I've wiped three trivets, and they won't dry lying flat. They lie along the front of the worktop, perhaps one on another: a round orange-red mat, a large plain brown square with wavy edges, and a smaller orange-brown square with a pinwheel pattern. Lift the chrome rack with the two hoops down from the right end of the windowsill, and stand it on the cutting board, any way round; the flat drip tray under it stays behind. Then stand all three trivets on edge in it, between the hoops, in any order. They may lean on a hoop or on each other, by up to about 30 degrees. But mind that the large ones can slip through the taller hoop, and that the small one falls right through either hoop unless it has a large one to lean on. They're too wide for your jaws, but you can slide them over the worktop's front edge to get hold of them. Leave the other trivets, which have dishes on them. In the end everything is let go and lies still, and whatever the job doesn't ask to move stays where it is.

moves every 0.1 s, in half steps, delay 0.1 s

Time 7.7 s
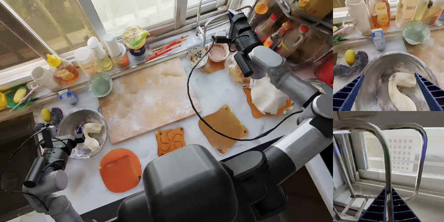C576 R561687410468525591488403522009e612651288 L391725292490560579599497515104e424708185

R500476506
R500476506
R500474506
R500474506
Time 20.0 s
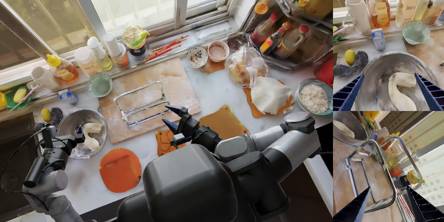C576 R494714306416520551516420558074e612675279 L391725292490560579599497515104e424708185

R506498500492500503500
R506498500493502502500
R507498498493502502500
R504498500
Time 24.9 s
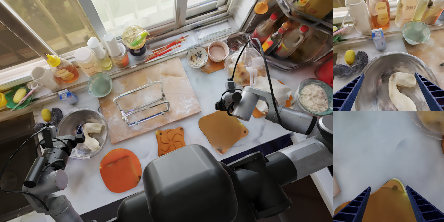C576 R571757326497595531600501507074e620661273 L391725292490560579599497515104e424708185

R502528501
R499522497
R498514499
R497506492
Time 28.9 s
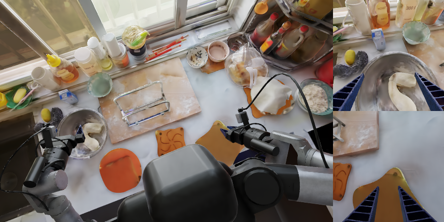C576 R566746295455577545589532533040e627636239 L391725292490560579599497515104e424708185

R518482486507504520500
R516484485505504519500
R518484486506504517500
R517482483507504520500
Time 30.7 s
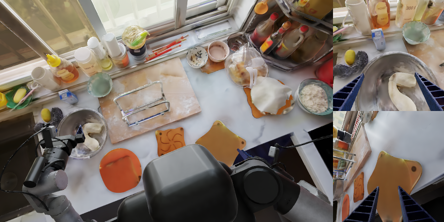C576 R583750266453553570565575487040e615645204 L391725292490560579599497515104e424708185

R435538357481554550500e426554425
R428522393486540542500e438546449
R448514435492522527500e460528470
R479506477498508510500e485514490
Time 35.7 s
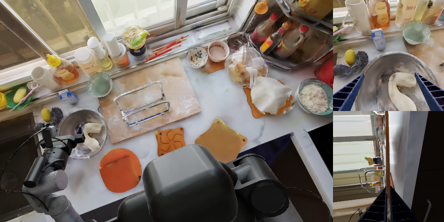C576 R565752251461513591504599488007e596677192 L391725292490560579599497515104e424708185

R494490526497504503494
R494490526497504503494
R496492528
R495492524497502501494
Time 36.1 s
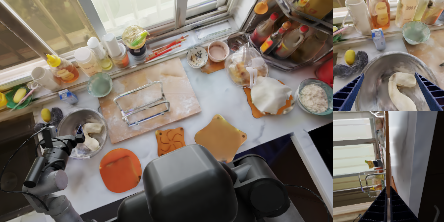C576 R564750257464514592502599486007e596674191 L391725292490560579599497515104e424708185

R495492524497504501494
R493492523
R493490525497502501494
R494490528497502503494
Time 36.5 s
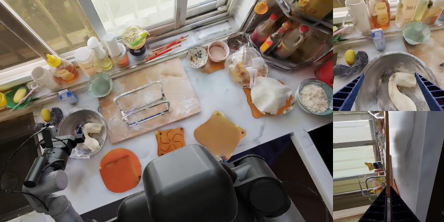C576 R563749262466516593501599484007e597672191 L391725292490560579599497515104e424708185

R494490528497502503494
R494492528497502501494
R494490526497504501494
R493492523497502501494
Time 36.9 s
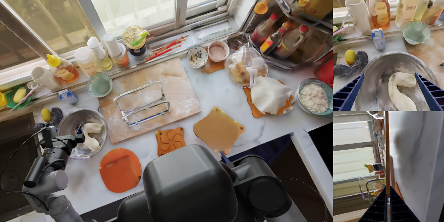C576 R561747268467517593499598481007e598671191 L391725292490560579599497515104e424708185

R493492523497502501494
R494492526495502502494
R493490525
R492488527497500503494
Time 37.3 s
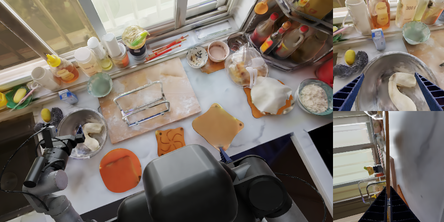C576 R560746273468520593498598479007e599669191 L391725292490560579599497515104e424708185

R492490527
R492490527497500501494
R492490527495502502494
R493490523
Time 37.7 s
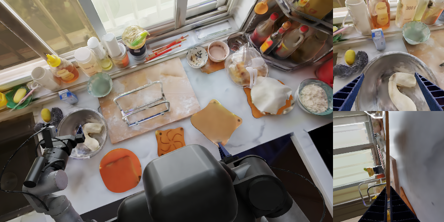C576 R558744278468522592496597476007e600668191 L391725292490560579599497515104e424708185

R494490521497500501494
R493492525495500502494
R492488527
R490488526495500502494
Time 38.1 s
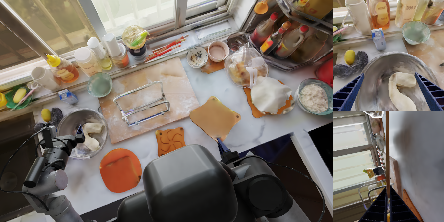C576 R557742284468524592495596473007e601668192 L391725292490560579599497515104e424708185

R492490527
R492488527497498503494
R492488527495498502494
R491488522e498500499
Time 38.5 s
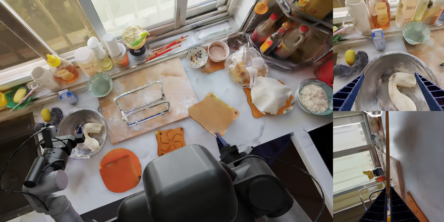C576 R555741288467527591494595469007e602667192 L391725292490560579599497515104e424708185

R491488522497500503494
R493490525495500502494
R489486528495498502494
R490486526
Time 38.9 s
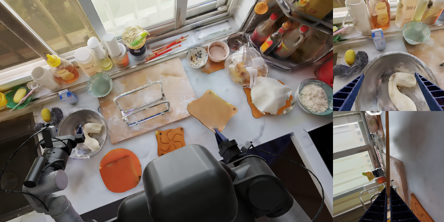C576 R553739294466530589492593465007e602668193 L391725292490560579599497515104e424708185

R490486526497498503494
R490488526494498504494
R489486528495498502494
R491488524
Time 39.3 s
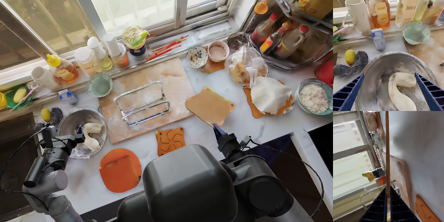C576 R552737298465533588491592462007e604668194 L391725292490560579599497515104e424708185

R491486524497498503494
R491488524494498504494
R490484526495496502494
R490486526495496502494
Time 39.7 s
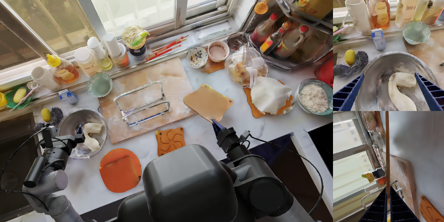C576 R550735303463535586490590458007e605670196 L391725292490560579599497515104e424708185

R490484526495496502494
R490484526495496502494
R489484528495496502494
R490488522
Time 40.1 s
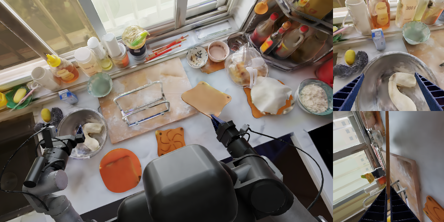C576 R549733308460539583490588454007e607672200 L391725292490560579599497515104e424708185

R490486522495498502494
R491486524492496503494
R490480526495494502494
R491484524493496502494
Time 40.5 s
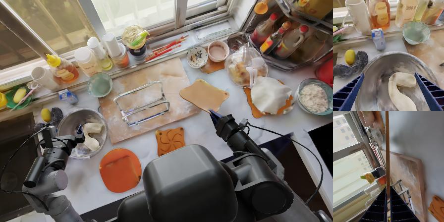C576 R547730313458542580489586450007e609674204 L391725292490560579599497515104e424708185

R490484526493496502494
R488482525495494502494
R489482524495494502494
R492486521495496502494
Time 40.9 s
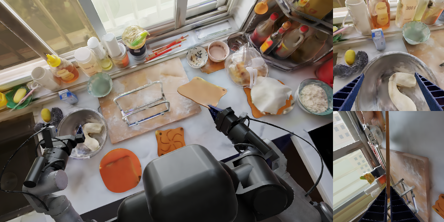C576 R545728318455546576490583445007e612676210 L391725292490560579599497515104e424708185

R492484521493496502494
R491484522491494501494
R491480524493494502494
R491482524493494502494
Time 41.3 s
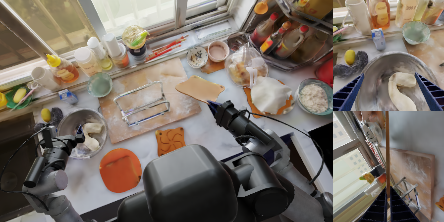C576 R544725322451549572490579439007e617676218 L391725292490560579599497515104e424708185

R491484522491494501494
R493484523492494499494
R495484524494494500494
R495484524493494502494
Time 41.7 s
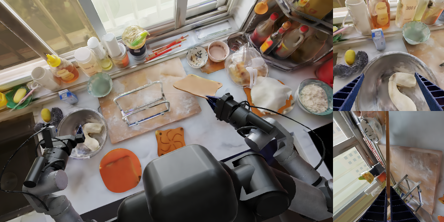C576 R542721327448553567492575434007e621674228 L391725292490560579599497515104e424708185

R496484522489494500494
R496482522489492500494
R496482522491492501494
R498482523491494501494
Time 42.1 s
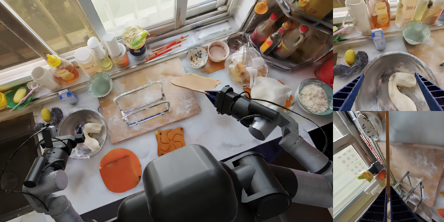C576 R540717332443558559495569427007e625666241 L391725292490560579599497515104e424708185

R497484520491494501494
R497482520489494500494
R498480521487492499494
R498480521489492500494
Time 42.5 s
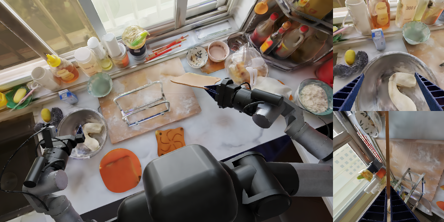C576 R539714335440561552497563422007e627660250 L391725292490560579599497515104e424708185

R500480522489492500494
R498480521489492500494
R498478521487492499494
R500478517485492499494
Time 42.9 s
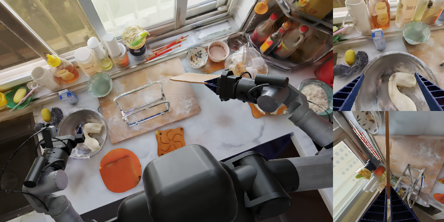C576 R538709339436566541503555416007e626655260 L391725292490560579599497515104e424708185

R502476518487492499494
R500476517487490501494
R501482513489494500494
R504482512490494498494
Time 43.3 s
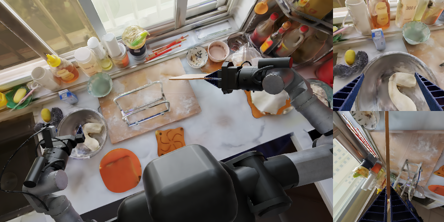C576 R538705342434568531508548412007e624652267 L391725292490560579599497515104e424708185

R501478509485490499494
R503474514485490499494
R503474514485492499494
R503484510489496500494
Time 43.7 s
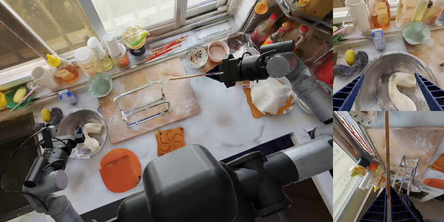C576 R538700344433572520514538409007e621648275 L391725292490560579599497515104e424708185

R503482508489494500494
R506478502485490499494
R505470510485490499494
R503472508485490499494
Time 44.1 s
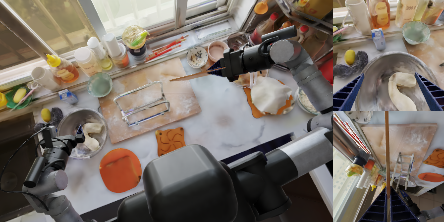C576 R539696345433574507521528406007e616647282 L391725292490560579599497515104e424708185

R502470505485490499494
R505470504485490499494
R505470504484490498494
R506470502484490498494
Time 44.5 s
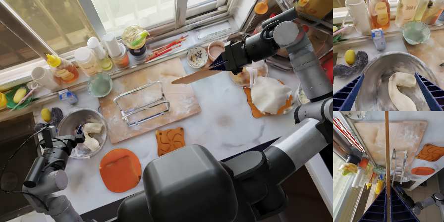C576 R540691345434575495527518406007e610649290 L391725292490560579599497515104e424708185

R506468502485490499494
R506470500485492499494
R507470498485490499494
R507470498484490498494
